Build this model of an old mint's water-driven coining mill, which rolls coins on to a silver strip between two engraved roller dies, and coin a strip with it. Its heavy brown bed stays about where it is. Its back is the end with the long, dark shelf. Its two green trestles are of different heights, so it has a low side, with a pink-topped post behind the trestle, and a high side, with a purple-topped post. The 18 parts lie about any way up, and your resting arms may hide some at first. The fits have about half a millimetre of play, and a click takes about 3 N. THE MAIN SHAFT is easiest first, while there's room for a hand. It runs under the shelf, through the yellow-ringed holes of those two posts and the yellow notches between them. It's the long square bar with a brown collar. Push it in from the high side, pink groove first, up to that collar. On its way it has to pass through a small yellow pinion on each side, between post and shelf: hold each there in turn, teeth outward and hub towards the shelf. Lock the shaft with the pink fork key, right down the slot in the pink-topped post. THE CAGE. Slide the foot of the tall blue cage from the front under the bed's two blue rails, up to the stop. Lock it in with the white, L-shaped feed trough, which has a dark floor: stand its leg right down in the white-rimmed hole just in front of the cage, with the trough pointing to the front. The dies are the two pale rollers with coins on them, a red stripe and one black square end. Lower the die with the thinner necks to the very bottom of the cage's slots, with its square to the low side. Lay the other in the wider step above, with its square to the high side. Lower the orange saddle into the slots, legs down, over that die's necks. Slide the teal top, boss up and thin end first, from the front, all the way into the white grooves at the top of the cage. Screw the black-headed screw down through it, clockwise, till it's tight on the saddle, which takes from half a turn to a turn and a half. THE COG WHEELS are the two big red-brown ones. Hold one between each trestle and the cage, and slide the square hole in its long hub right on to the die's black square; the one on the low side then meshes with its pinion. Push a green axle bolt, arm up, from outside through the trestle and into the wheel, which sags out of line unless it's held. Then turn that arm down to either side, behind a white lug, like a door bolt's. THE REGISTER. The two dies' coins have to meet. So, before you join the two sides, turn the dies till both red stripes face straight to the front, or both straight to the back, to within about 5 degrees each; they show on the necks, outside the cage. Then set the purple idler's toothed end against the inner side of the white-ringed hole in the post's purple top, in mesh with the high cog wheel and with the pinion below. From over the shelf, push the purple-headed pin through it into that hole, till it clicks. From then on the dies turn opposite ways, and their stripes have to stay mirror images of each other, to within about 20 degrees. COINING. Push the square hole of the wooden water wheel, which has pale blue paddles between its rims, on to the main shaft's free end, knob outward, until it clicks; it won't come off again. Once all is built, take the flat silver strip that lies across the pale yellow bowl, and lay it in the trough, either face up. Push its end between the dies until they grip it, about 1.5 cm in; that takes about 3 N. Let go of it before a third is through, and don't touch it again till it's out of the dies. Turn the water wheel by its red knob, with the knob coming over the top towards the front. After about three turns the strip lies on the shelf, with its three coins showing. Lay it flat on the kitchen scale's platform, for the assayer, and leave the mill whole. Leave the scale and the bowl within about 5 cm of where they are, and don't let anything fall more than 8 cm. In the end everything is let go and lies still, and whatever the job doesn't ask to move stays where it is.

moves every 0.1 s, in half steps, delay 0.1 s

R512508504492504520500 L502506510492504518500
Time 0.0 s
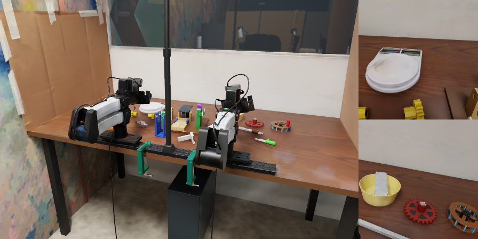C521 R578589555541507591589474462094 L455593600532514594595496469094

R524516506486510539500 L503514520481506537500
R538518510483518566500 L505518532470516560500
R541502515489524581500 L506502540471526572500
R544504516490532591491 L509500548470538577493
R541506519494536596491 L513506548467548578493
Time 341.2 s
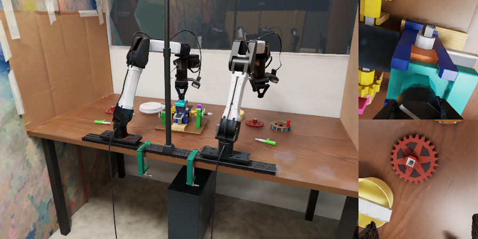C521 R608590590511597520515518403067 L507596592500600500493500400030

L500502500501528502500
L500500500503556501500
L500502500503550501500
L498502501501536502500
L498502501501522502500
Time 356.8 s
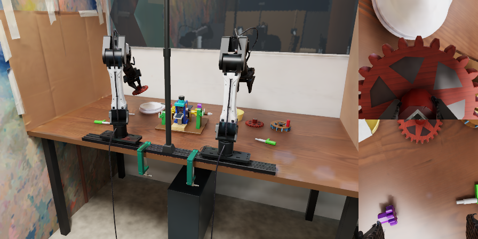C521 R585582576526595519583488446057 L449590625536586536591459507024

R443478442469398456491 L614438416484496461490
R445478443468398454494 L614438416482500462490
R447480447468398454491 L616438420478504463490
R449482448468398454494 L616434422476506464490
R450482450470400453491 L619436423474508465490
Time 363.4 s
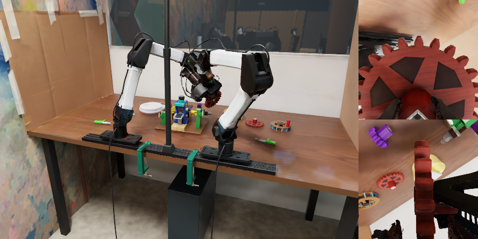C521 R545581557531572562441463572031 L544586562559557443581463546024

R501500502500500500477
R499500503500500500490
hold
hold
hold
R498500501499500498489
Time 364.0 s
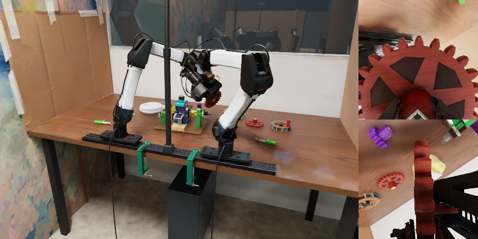C521 R545581557530572562442463572012 L544586562559557443581463546024

R498500501499500498489
R501500502499500498489
hold
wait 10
L500500500500500500515
L502500499500500500515
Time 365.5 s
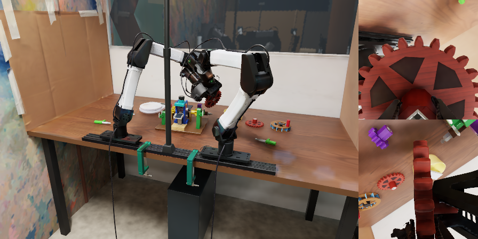C521 R545581557530572562442462573011 L544586562559557443581463546025

L502500499500500500512
R500496500
R500494500504504505490
R500494500504504505490
R500496500504504505490 L493490511
R500496500504504505490 L487482522
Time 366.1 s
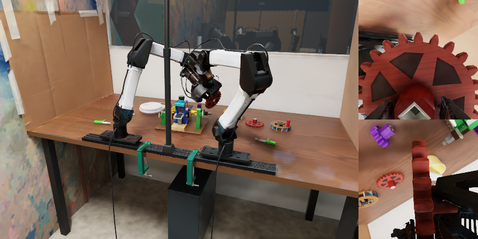C521 R545582557531573561439466572011 L544586562559557443581464546037

R500496500504504505490 L480474528
L479474537502498495500
L483480534502498495500
L477476530
L470468530
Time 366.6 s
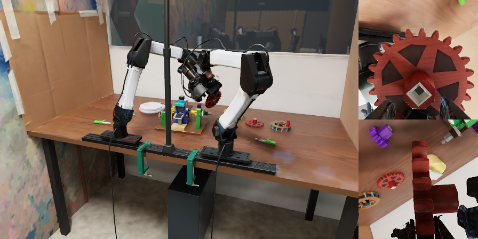C521 R545582557531572562441464572011 L540582566558558442581466547037

L480474526502500495500
L492482520504500492500
L497492510502502495500
L496496508
L499496509
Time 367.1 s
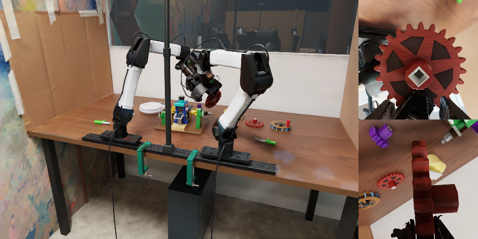C521 R545581557531572562441463572011 L537579568558557442581464546037

L499496509
L498498507
L498498505
hold
hold
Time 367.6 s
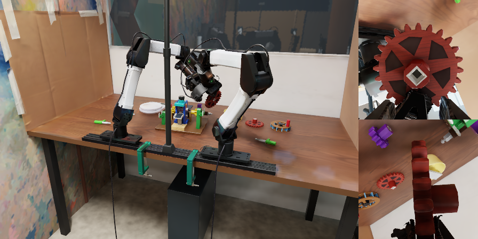C521 R545581557531572562442463572011 L537579569559557443581463546037

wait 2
L467498508508494497500
L431494516515490495500
R498488524508516505490 L387492522524482496500
R497478550517534513490 L365484527534478494500
R487466581529556528490 L353490530539474496500
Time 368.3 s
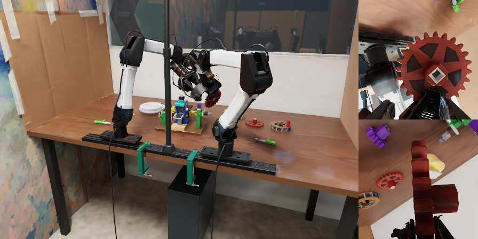C521 R544580559531571563444460573011 L525579573563559449577461551037

R484464597536570540490 L351506530539472501500
R474466599537578557490 L354526531536468506500
R466466595537580567490 L353536530534466511500
R453472587534578575490 L353544530530462517500
R444482580529576581490 L356548531528460520500
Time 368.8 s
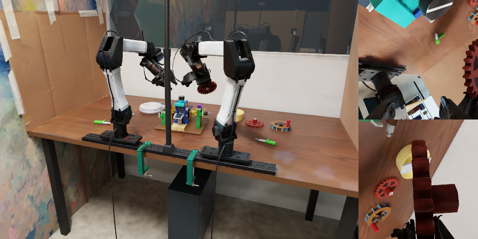C521 R538573579538568562491436576011 L495578581573566480562449559037

R434492571522572585490 L358554532525456523500
R428500564517572589490 L358560530521456524500
R421506558510572592490 L360566529517454528500
R415510554506572593490 L362570529513456529500
R408514546500574594490 L361572527506458530500
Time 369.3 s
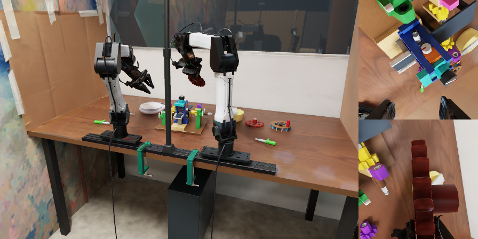C521 R525568594529577558554437556011 L466586590566574515544446572037

R402518540495574593490 L361574527502460529500
R395524534491576593490 L363576526496466529505
R391528527486576590490 L366580523489470527505
R386536514482580585490 L364580519483476523500
R378542504479582582490 L364576517480480520500
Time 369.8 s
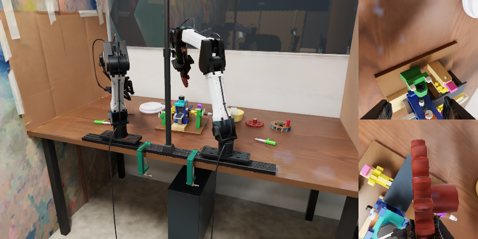C521 R509569604509587549596479519011 L437598599548582532526452584042

R374558475490580565490 L361564521477486519500
R379572452501580549490 L356548526477492519500
R409592420525564516490 L354542525473496514500
R452596396547552489490 L356542518467498510500
R502580399564538471490 L356542514463502505500
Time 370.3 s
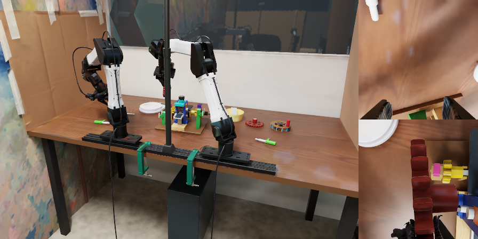C521 R484584598501586551597511479011 L408610605541588522516470594042

R533566420576528462490 L355540512462506501500
R552556460562524465490 L367546508461510497500
R556554484545520467490 L378552504462514495500
R544524499529514479490 L425558497471516498500
R533510497515510484490 L460562495482516502500
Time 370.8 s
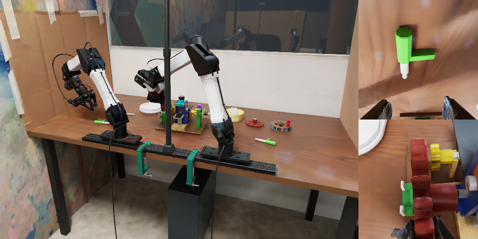C521 R484599586520561577595506471011 L382619609550587498515494599042

R521508493506504487490 L489536487486514503500
R514508491503502490490 L494516489491510505500
R511512490501502491490 L497506492494508506500
R509512490501502491490 L498504494494506506500
R507510491500500494490 L500504494495506504500
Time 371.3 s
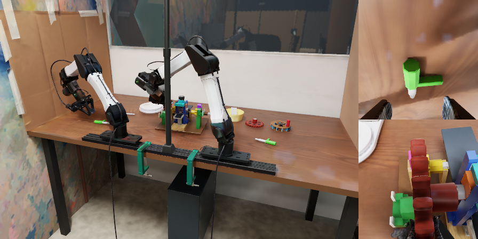C521 R486599586524556579595504468011 L379625609551586492519498598042

R506510494 L500502494495506504500
R505510496 L499502496495504504500
hold
hold
hold
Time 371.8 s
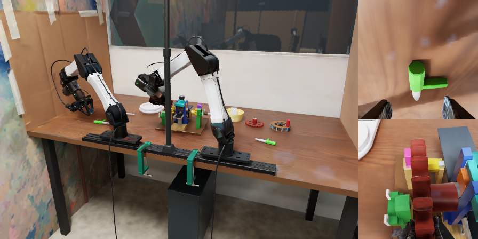C521 R487600585526555579595502468011 L378625608549587489520500598042

hold
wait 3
L512510498491500499500
L522520496485500499500
L528532494483500500500
L528538490487498500500
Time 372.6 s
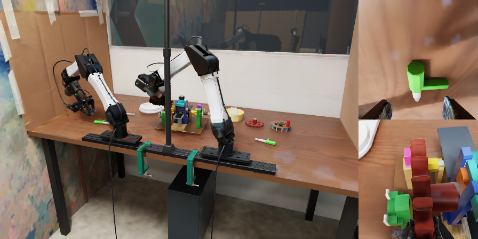C521 R487600585526555579595502468011 L380626609548586486523504597042

L519532487489496500500
L517528483491496499500
L516526486494496500500
L520528484496496499500
L519522487
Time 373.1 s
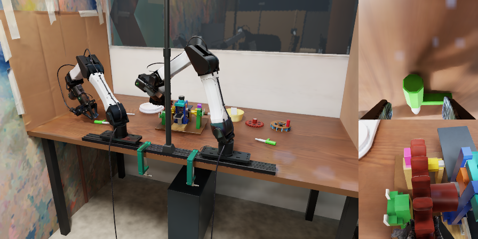C521 R487600585526555579595502468011 L383632608548586482523507597042

L513514489
L512510491
L510512492
L512512491
L510508492
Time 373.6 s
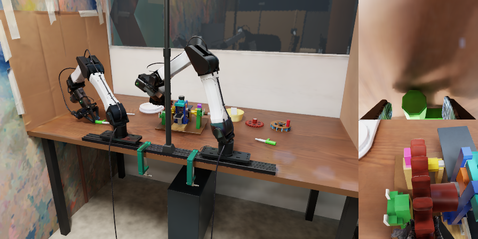C521 R487600585526555579595502468011 L385636607548586482522508597042

L510504492
L508502493
L508502493
L508502493
L508502493
L508500493
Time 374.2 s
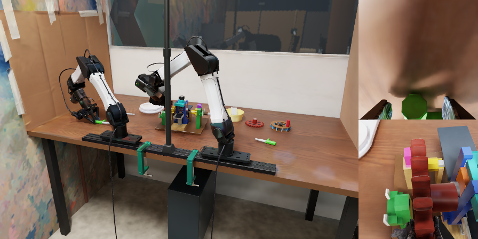C521 R487600585526555579595502468011 L385636607548586482522508597042

L504500494
L504500494
L503502497
hold
hold
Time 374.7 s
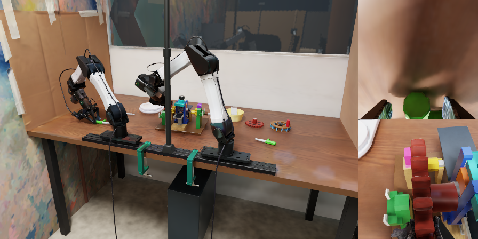C521 R487600585526555579595501468011 L386636606548586482521508597042

hold
L499500498498500501472
L499500498500500500472
L497500499498500501487
L496500499
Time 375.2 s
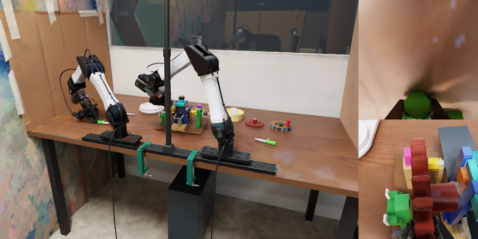C521 R487600585526555579595501468011 L386637606549586482521508597017

L496500499
L496500499
L496500499500500500483
L496500499500500500483
L496500501500500500484
L496500501500500500484
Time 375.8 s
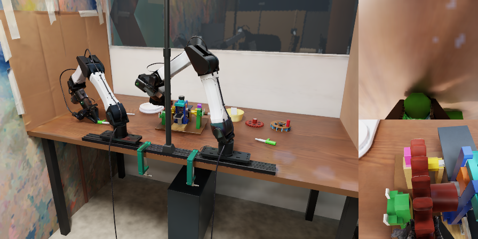C521 R487600585526555579595501468011 L386637606549586482521509597017

L498500501500502500484
hold
hold
hold
hold
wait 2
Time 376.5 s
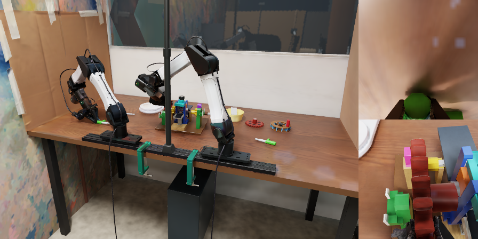C521 R487600585526555579595501468011 L386636606548586481521509597017

hold
hold
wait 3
R503508501 L501470502
R505516502497502499490 L503442501
R506520504 L514422503508496504490
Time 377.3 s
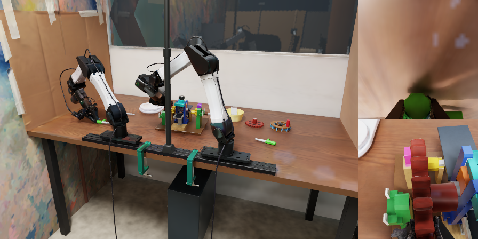C521 R487601585526555579595501468011 L386635605549585480522510597017

R506518506 L522410509516494509490
R506512506 L528406507517492511490
R508510510 L553416511522488509490
R509512512 L577436506528486507490
R509516512 L587448507529482504490
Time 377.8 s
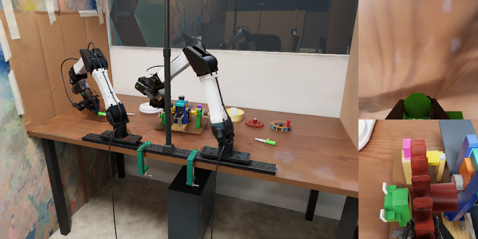C521 R487604585526556579595501469011 L390623606544589488520503598017

R509518512 L594450507532482501490
R511518513 L597454510534484500490
R511516513 L598458507533484497490
R512514515 L600460506533486492490
R512514515 L599462504535488490490
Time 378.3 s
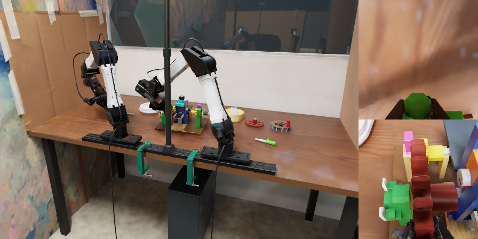C521 R486608586525556579595501469011 L407617608540591509516484597017

R512514515 L601464502534492488490
R512514515 L603462501535496485490
R511514513 L603464501534498481490
R511514513 L600466500533500480490
R512512515 L600468500532504478490
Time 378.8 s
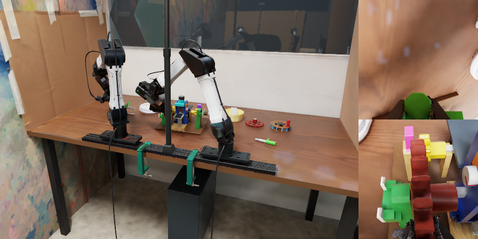C521 R486611587525556579595501469011 L425613609542586530516461591017

R510514516 L603468497529506475490
R510512516 L595470493527508475490
R507510514 L597482491524512472490
R505506515 L598492488522516473490
R505504515501504504490 L590498484516516473490
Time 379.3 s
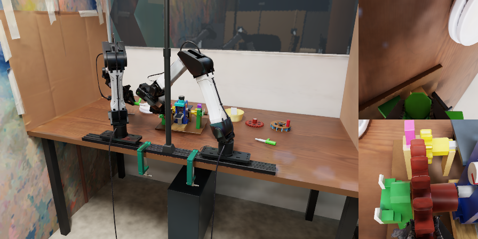C521 R486613588525556579595500469011 L442610611552574543519441579017

R504498516503504503490 L575510479511514477490
R505496513 L559518481506512481490
R507496512 L549524478503512484490
R507494512 L543524478502510487490
R507492512 L533520480498508488490
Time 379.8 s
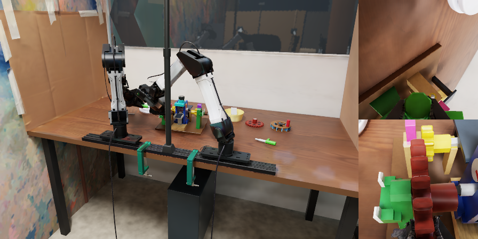C521 R486614589525557578595500469011 L453614611562566543521433572017

R507492512 L527518480497504491490
R506492511 L522516484499502492490
R503494508 L521516482497502492490
R499494504 L518518481495500493490
R499494504 L517516481497500492490
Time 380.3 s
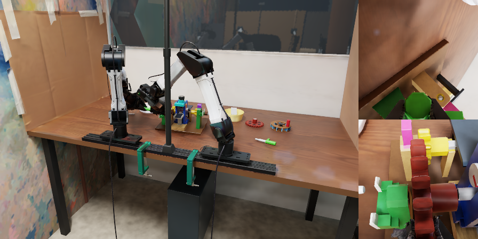C521 R487614590526556578595500468011 L457618610564565541522433571017

R499494504 L517518481497500492490
R499494503 L515516482495500493490
R499494503 L513510483496500495490
R497494503 L510504486
R497494503 L506502487
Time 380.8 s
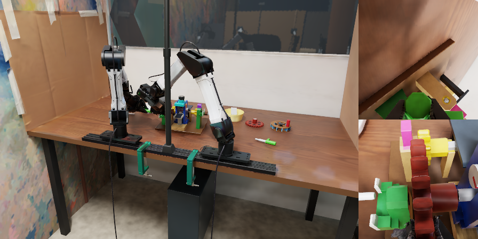C521 R487614590526556578595501468011 L458620609565564541521433571017

R496496501 L506502487
R498498501 L506502487
L505498490
L505494496
L504492499
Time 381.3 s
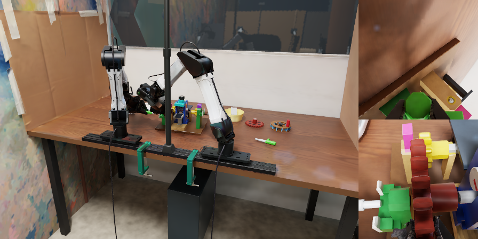C521 R487614590526556579595501468011 L459621608565565540520434573017

L502492499
L502496499
hold
hold
hold
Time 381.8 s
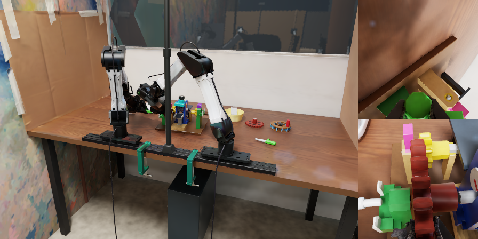C521 R487614590526556579595501468011 L459620608566563541520433572017

hold
R497502499
R493502498
R494502500
hold
R504508501
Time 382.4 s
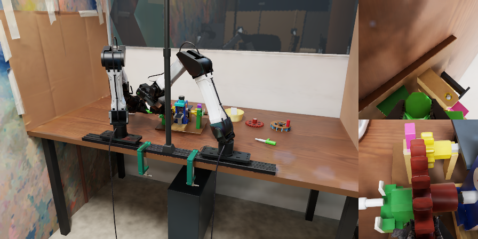C521 R486614591526556579595501468011 L459620608566563541520433572017

R510514503
R510518503497502499490
R511524500
R509526501
R509524501
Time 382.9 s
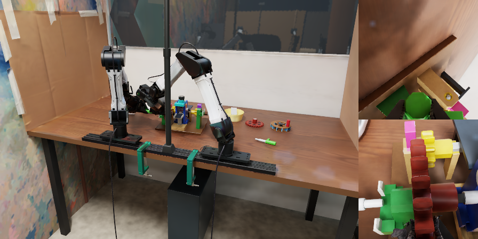C521 R486615591527555579594501467011 L459620608566563541520433572017

R509524501
R506522500497498499490
R504520501498498501490
R503518497
R502518493
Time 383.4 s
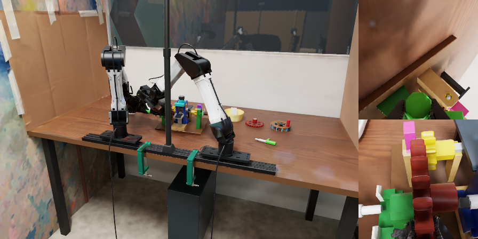C521 R487616593527555579594502466011 L459620608566563541520433572017

R502518493
R502518493
R502518493
R502518493496496499490
R502516493496496499490
R502516493493496498490
R502512493493498498490
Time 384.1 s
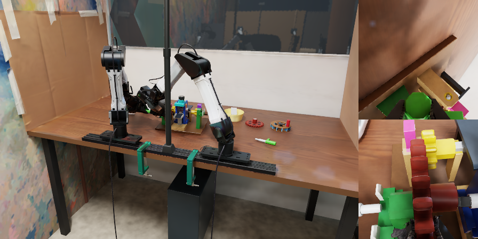C521 R487617593526554580594503467011 L459620608566563541520433572017

R502508495
R501504497
hold
hold
hold
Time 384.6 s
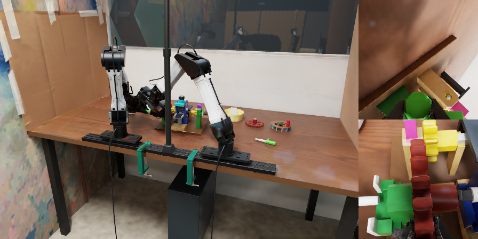C521 R487619592526557578595502468011 L459620608566563541520433572017

R503496501
R503496501
R501496502
R501496502
R501496502
R501494502
R501494502
R501494502
R501494504504500501490
R501496502
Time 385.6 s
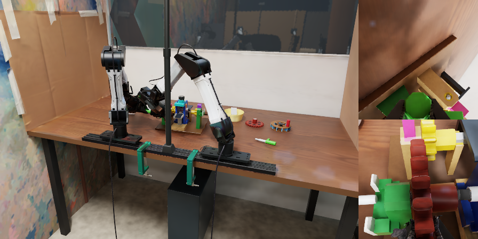C521 R487619592526557578595501468011 L459620608566563541520433572017

hold
hold
hold
R508500497
R512498498497500499490
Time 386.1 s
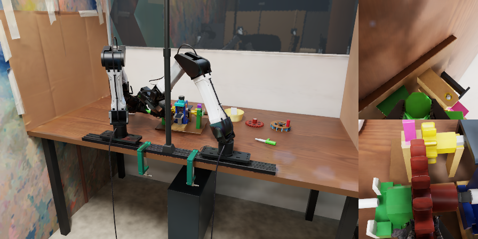C521 R487619592526555579595502467011 L459620608566563541520433572017

R512494498
R512492498
R515492499
R516492498
R520492497
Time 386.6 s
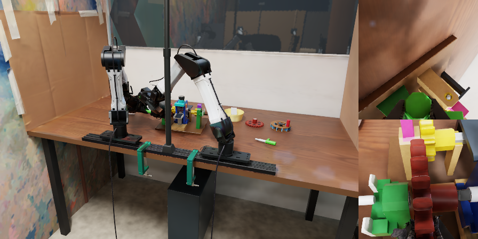C521 R487619592526556579595501468011 L459620608566563541520433572017

R522490496
R524490496
R524492496
R525494497
R525494497
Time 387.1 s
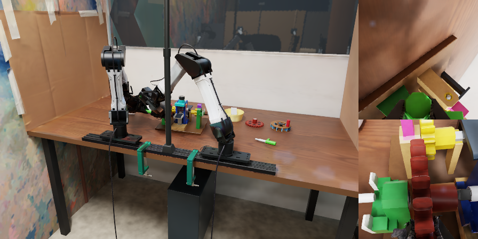C521 R487619591524556579595503469011 L459620608566563541520433572017

R525494497
R525492497
R525492497
R522492501
R522494503
